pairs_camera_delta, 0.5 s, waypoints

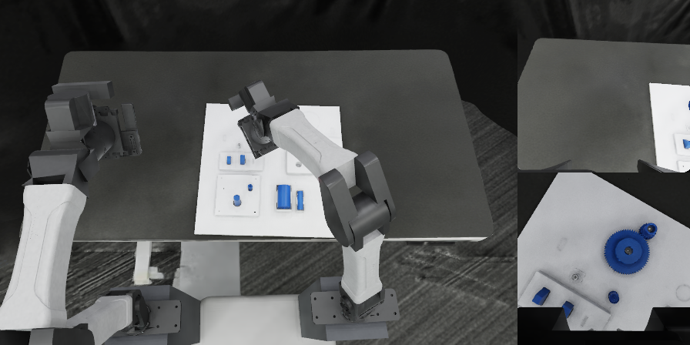R 12 -52 956, -18 5 98, 88 -44 19, 26. L -293 -65 771, -4 -41 91, 100 -6 2, 74. Camera 909, 1 -39 -92

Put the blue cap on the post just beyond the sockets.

R: position x=-1 y=-24 z=+12 rotation rx=+3.4 ry=-1.1 rz=+1.9 grip=+1 | L: position x=+0 y=+0 z=+0 rotation rx=-0.1 ry=+0.0 rz=+0.0
